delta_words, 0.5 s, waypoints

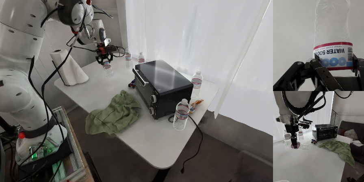R -284 505 993, -1 100 3, -91 1 -41, 52. Camera 635, -4 62 78, 100 7 0

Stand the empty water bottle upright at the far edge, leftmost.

R right 27 up 6 away 151 tipaway 34 cw 16 tipleft 10 close 40
